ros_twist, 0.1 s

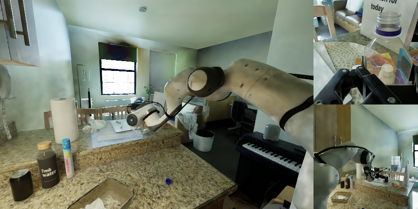R 885 44 234, 76 -61 -24, -63 -78 2, 58. Camera -10 465 540, 85 -49 -19, -49 -87 3

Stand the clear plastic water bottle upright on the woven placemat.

twist: {linear: {x: -0.002, y: 0.000, z: -0.019}, angular: {x: 0.00, y: 0.00, z: 0.00}}
gripper: {position: 0.019}
